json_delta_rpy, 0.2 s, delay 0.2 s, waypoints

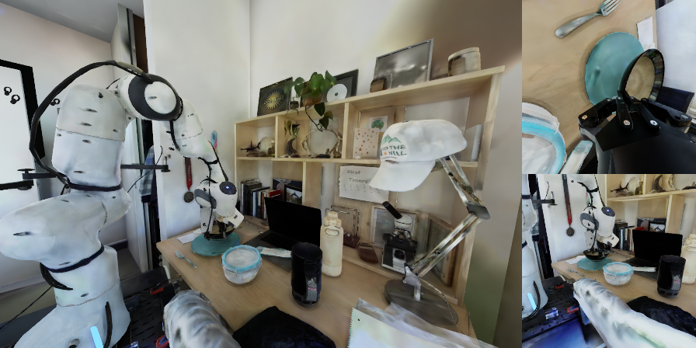R 450 181 92, 15 53 -83, 28 78 55, 10. Camera 89 -570 505, 64 76 -12, 77 -64 0

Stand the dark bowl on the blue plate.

{"arm": {"position": {"x": -24.8, "y": -7.7, "z": -20.5}, "rotation": {"roll": -1.7, "pitch": -1.1, "yaw": 0.6}, "grip": 0.00}}
